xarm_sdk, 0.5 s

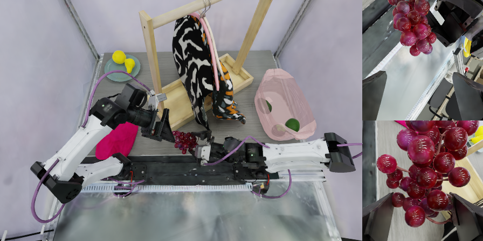R 88 -6 157, 31 92 -22, 80 -13 59, 72. L 75 94 252, -5 -78 -63, -33 -58 74, 86. Camera -193 33 902, 46 1 -89, 0 -100 -1
right.set_servo_cartesian([88.1, -5.9, 156.7, 110.6, -51.0, 145.1])
right.set_gripper_position(708)
left.set_servo_cartesian([74.5, 94.4, 251.6, 130.2, -13.1, -14.7])
left.set_gripper_position(847)

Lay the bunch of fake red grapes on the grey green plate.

right.set_servo_cartesian([88.2, -4.0, 162.4, 109.6, -51.6, 145.9])
right.set_gripper_position(305)
left.set_servo_cartesian([73.5, 95.4, 253.5, 129.7, -14.1, -14.9])
left.set_gripper_position(850)
